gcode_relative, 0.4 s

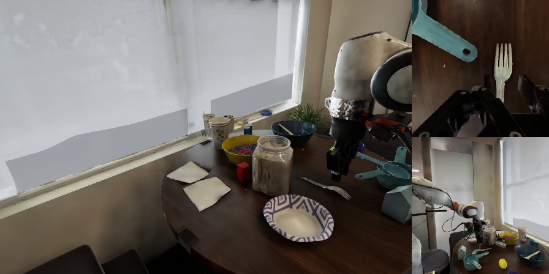R 427 17 60, 0 -1 -100, 12 99 -1, 39. Camera 299 608 420, 68 -62 -39, -69 -71 -9

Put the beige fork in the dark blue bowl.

G91 G1 X-0.1 Y0.4 Z-0.7 A0.0 B0.0 C0.0 S39.6
